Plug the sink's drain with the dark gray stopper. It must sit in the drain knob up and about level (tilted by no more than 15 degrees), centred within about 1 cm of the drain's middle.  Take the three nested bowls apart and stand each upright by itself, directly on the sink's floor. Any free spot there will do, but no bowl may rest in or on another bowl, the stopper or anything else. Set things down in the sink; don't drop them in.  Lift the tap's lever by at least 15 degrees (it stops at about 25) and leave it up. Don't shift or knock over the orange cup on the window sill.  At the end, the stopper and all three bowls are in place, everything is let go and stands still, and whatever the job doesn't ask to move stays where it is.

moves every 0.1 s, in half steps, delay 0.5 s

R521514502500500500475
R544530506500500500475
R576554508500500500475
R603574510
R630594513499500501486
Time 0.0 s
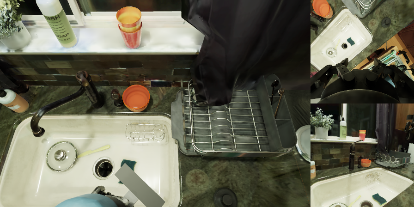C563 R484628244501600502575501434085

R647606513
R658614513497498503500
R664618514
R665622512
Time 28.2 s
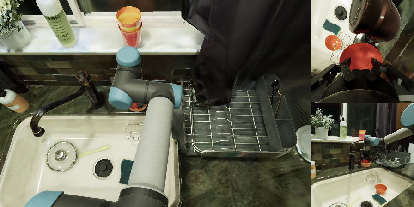C563 R479698354500600499458501591070

R602468363501500499515
R574508337500500500515
R550536319500500500515
R526556311500500500515
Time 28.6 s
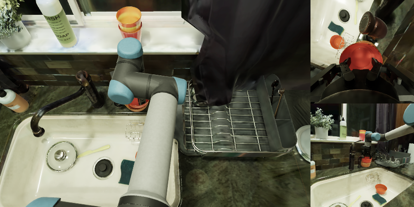C563 R483687352500600499458501591070

R509570308503500500515
R498580307503500500515
R488586309503500500515
R483594313501500499515
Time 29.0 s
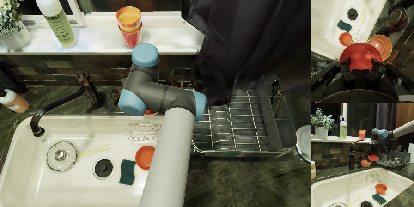C563 R495682338500600499458500591070

R482602317500500500515
R481614325500500500515
R481624334500500500515
R482640349501500499515
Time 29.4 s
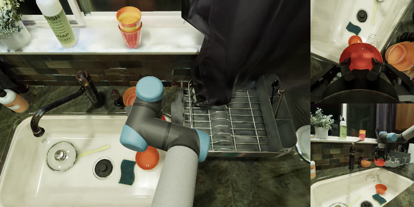C563 R497690315500600499458500591070

R483652365501500499515
R485666391503500500515
R487676413501500499515
R488672435500500500515
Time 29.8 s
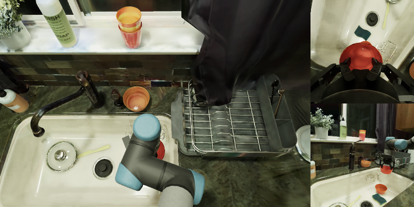C563 R495702293500600499457501591070

R489664450500500500515
R491644462500500500515
R494626470500500500515
R495600477500500500515
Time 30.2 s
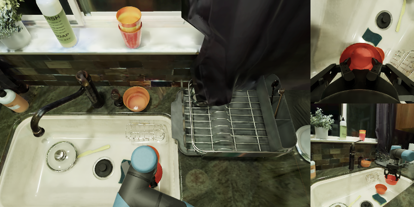C563 R493721277500600500457500590070

R496578484500500500515
R499552490500502500515
R499532493500502500515
R500518497500502500515
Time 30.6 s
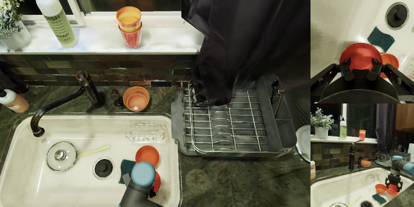C563 R491740270500600500457500590070

R500508497500500500515
R500504497500500500515
R500502500500500500515
R500500500500500500515
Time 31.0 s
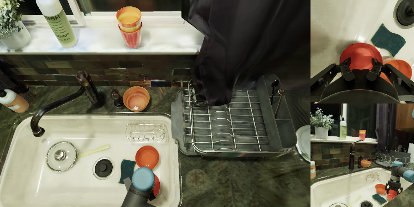C563 R491751268500600500457500590070

R500500500500500500496
hold
hold
hold
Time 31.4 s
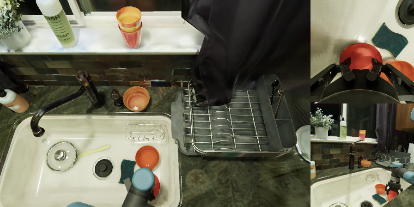C563 R491752268500600500458500591070

hold
hold
hold
R500470500500500500479
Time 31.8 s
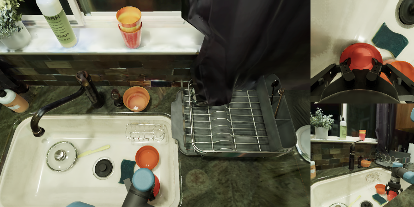C563 R491752268500600500458500591070

R500442500500500500479
R499396501500500500479
R500358503
R495334532500500500489
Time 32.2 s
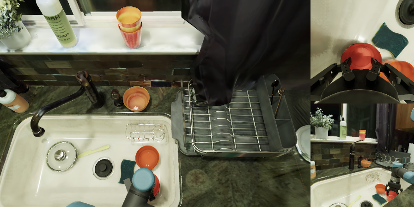C563 R491752268500600500458500591066

R490322562
R484326600
R479332630
R476340649
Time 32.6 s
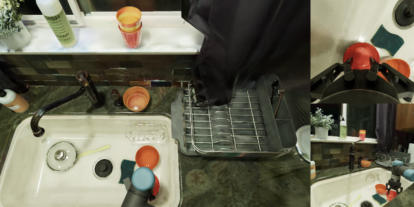C563 R491746268500600500458500591050

R472348663
R472356672
R470360679
R469370683
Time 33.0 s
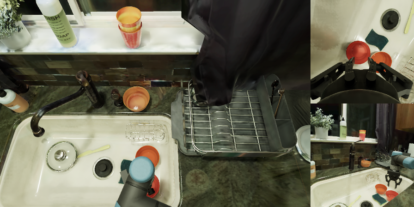C563 R490727274500600499458501591045

R469376686
R469388691
R467396696
R468414694
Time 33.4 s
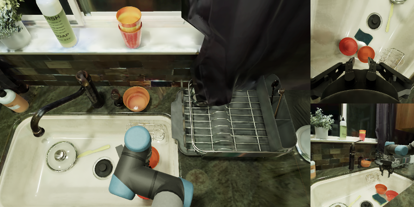C563 R488709293500600499458501591045

R470428690
R473450673
R475466658
R479484630
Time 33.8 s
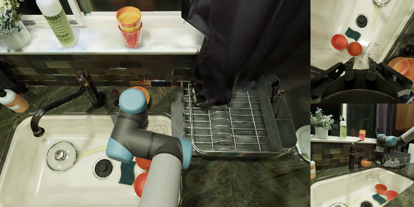C563 R485694316500600500458500591045

R483496607
R486502573
R490504545
R492502524
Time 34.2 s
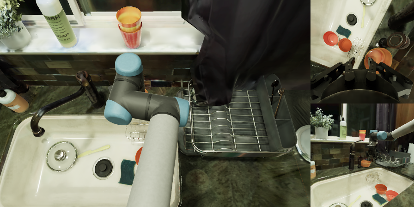C563 R482685338500600500458500591045

R493502513
R494500505
R496500504
R496500501
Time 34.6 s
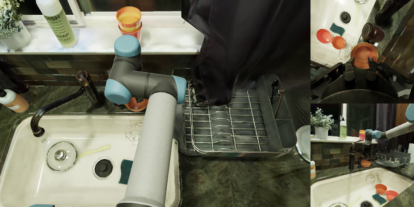C563 R480684352500600500458500591045

hold
hold
hold
hold
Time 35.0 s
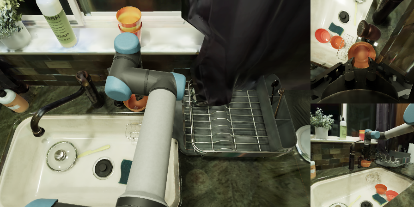C563 R480684354500600500458500591045

hold
R500526500
R499552501
R499576501
